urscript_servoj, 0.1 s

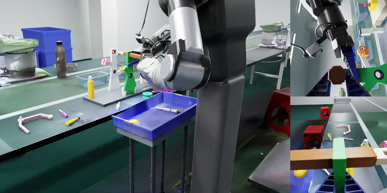R joints -80 -44 99 -72 -16 -42 -37, 406 77 178, -2 97 -25, 100 2 0, 12. L joints 25 32 -22 -127 -39 -17 129, 309 62 221, 72 -69 2, 4 1 -100, 24. Camera -569 1004 473, 64 -69 -33, -73 -68 1
servoj([-1.3894, -0.7695, 1.7337, -1.2639, -0.2851, -0.7367, -0.6468]) # right
rq_move(225) # right
servoj([0.4359, 0.5591, -0.3834, -2.2117, -0.6793, -0.3049, 2.2509]) # left
rq_move(196) # left

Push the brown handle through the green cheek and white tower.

rq_move(255) # right
servoj([0.4354, 0.5756, -0.3921, -2.2315, -0.6692, -0.2808, 2.2269]) # left
rq_move(255) # left
